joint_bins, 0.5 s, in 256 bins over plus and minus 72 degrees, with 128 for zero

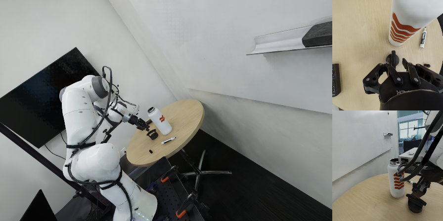R joints 53 37 26 -104 -46 125 -56, 220 592 98, 34 -13 -93, -31 -95 2, 46. Camera 269 -598 598, 12 92 -37, 77 -32 -55

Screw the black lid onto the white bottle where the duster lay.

128 128 128 128 129 128 128 136
